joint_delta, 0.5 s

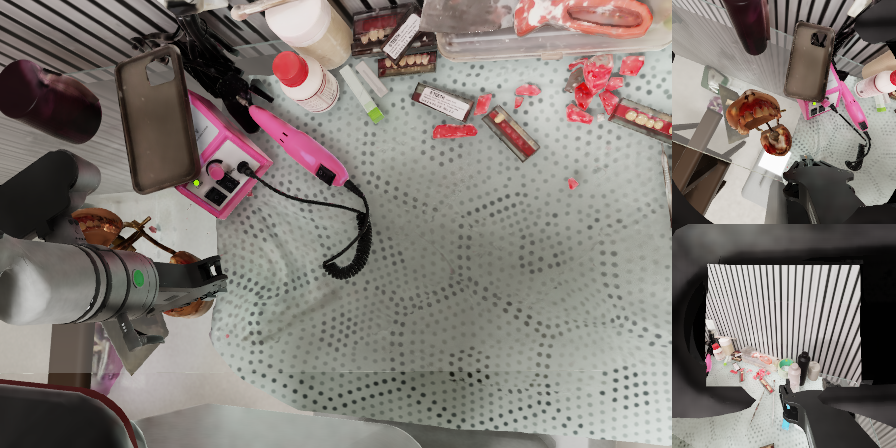R joints -22 99 -27 -99 -87 -101 118, 241 -426 234, 76 29 -58, 37 -93 1, 66. L joints -59 -80 161 128 123 75 -318, 158 154 61, 0 0 -100, 44 -90 0, 6. Camera 158 -200 727, 9 32 -94, 4 -95 -32

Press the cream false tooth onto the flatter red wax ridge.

L560521478520521522538497
